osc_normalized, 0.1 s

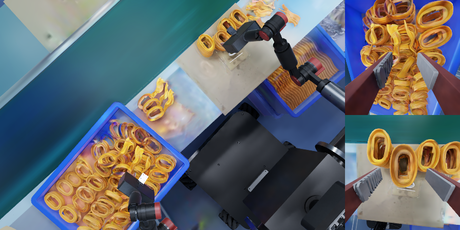R 564 -340 149, 34 3 -94, -3 -100 -4, 70. L 441 371 217, 20 -13 -97, -98 -10 -18, 36. Camera 486 121 1530, 2 -3 -100, -73 -68 0

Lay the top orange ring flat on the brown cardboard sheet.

[0.011, 0.002, -0.038, 0.000, 0.000, 0.000, -1.00, 0.000, 0.000, 0.000, 0.000, 0.000, 0.000, -0.04]
